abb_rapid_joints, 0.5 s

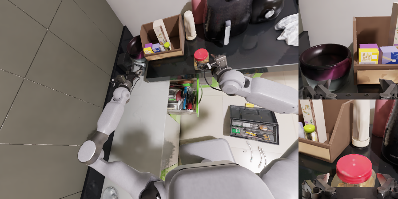R joints 4 34 -29 113 103 -34 54, 647 -174 136, 87 14 -47, 15 -99 0, 87. L joints 134 36 -94 -81 -105 10 -7, 778 275 140, 89 -26 -38, -28 -96 0, 87. Camera 149 -43 848, 41 31 -86, -13 -91 -39
T_ROB_R: MoveAbsJ [4.0,34.3,-28.6,113.3,103.5,-33.7,53.6], vmax, fine, tool0;
T_ROB_R: g_MoveTo 87.2;
T_ROB_L: MoveAbsJ [134.0,36.0,-93.5,-81.5,-105.4,10.1,-7.4], vmax, fine, tool0;
T_ROB_L: g_MoveTo 87.3;

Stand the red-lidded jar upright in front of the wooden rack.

T_ROB_R: MoveAbsJ [7.9,39.0,-36.2,103.3,98.5,-30.4,47.8], vmax, fine, tool0;
T_ROB_R: g_MoveTo 87.6;
T_ROB_L: g_MoveTo 87.8;
